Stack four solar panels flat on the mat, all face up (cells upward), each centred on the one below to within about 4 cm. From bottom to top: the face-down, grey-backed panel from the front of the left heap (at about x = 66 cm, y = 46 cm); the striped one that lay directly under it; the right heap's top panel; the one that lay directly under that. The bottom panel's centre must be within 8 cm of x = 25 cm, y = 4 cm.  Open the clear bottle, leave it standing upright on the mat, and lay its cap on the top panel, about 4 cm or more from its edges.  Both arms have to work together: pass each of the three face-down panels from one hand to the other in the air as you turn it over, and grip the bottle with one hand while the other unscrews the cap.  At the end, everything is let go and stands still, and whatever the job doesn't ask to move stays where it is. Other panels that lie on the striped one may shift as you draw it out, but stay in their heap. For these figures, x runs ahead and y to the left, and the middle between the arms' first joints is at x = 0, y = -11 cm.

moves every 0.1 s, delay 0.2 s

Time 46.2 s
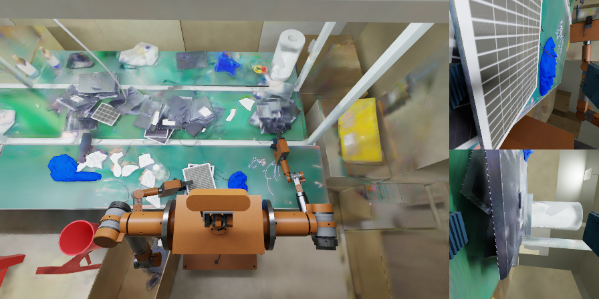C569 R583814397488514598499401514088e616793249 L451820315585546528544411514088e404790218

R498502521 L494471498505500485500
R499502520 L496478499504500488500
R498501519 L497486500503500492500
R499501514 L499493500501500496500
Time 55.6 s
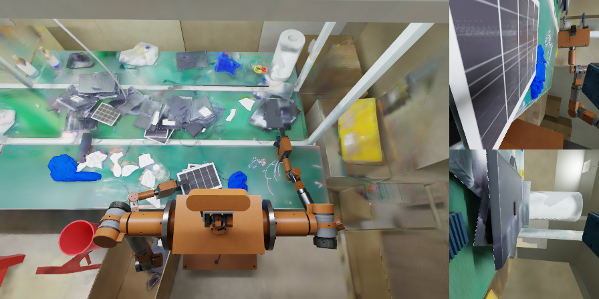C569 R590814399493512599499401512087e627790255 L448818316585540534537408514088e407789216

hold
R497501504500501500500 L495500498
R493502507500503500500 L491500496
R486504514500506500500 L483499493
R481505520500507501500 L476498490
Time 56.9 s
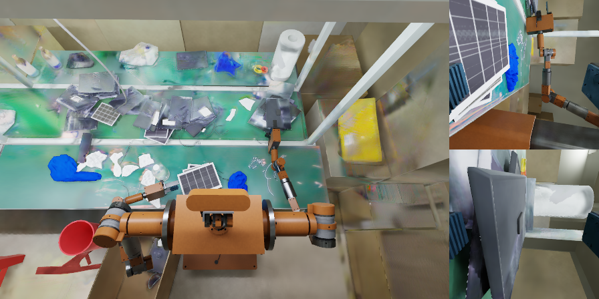C569 R581818417506512599501401512087e604796269 L438803312591521537520402507088e398786212

R500500500
R500500504
R500499504
hold
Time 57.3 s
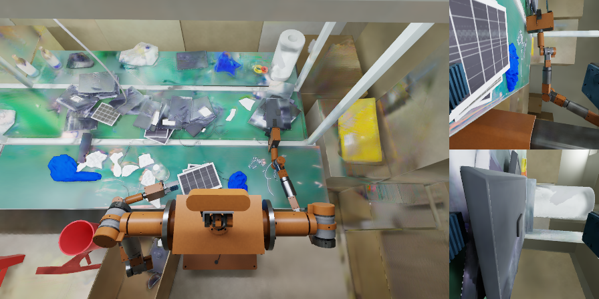C569 R582818418506512599499401513087e604795271 L438803312591521537520402507088e398786212

hold
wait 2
R500500501497500501500
R500501502494500502500
R501501505492501502500
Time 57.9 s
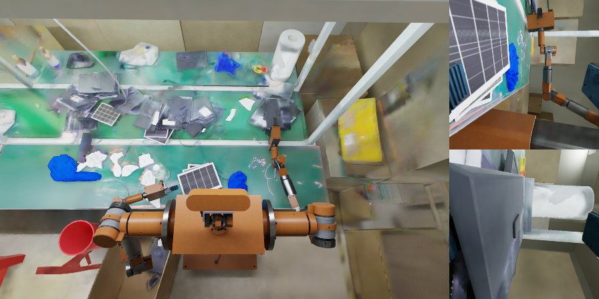C569 R582818418507514599500401514087e605795273 L438803312591521537520402507088e398786212

R500501507492501502500
R500500507496500501500
R501500507
R500500504500500500460
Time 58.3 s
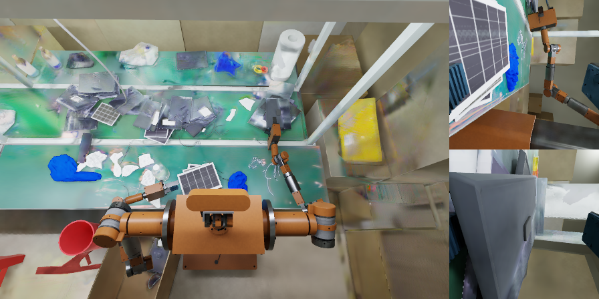C569 R581819420507524597504403524087e611793278 L438803312591521537520402507088e398786212

R500499501500500500460
R500497499502500500460
R500495499503500499460
R500495499503500500460
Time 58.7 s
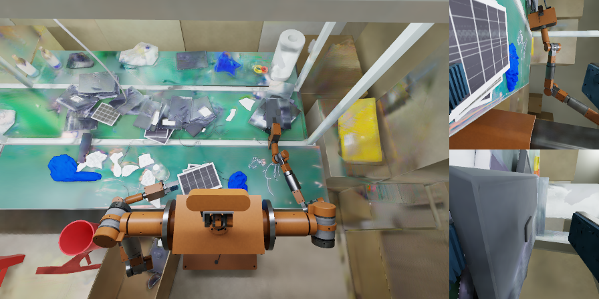C569 R582819421507524597503403524053e611792279 L438803312591521537520402507088e398786212

R499494499503500500460
R499495499503500500471
R499495500502500500483
R500497500501500500490
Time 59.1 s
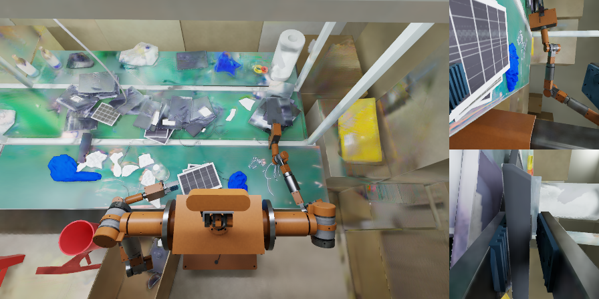C569 R582817421507520598502402519014e610793278 L438803312591521537520402507088e398786212

R500500500500500500490
R500500500500500500490
hold
hold
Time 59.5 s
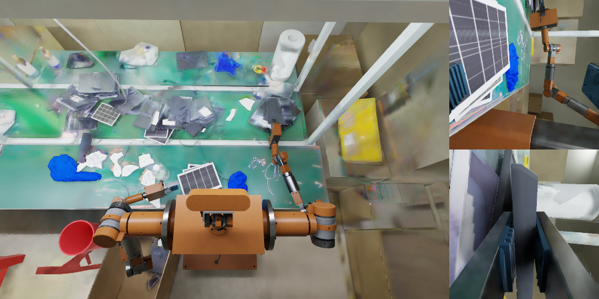C569 R582816421507518598501402518011e609793277 L438803312591521537520402507088e398786212

R500492497 L500494501503500500500
R499484495 L501488502506501500500
R497471489500498500490 L502476505512503501500
R495460485499497501490 L502465508518503502500
R485458478496491506490 L502459509522503502500
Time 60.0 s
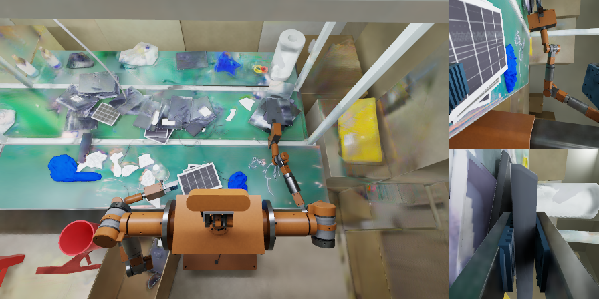C569 R581811418506520598505402520011e615791276 L438799312591519536521402498088e397786213

R474462472492485510490 L503457509523504502500
R469464468490480513490 L503460511523505502500
R464464466489477516490 L504463513523505502500
R464464466488477516490 L504469517522505502500
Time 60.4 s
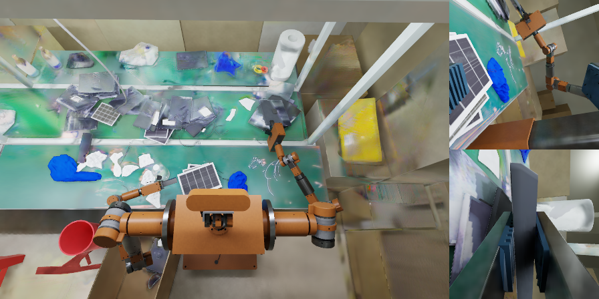C569 R569796406482531593516407534011e634782279 L439781316593509536522409464088e396789218

R464464466488477516490 L505473519522506502500
R464466467487478516490 L506479522523507503500
R465468467486479517490 L506484525523507503500
R464468468485481518490 L507488527522508502500
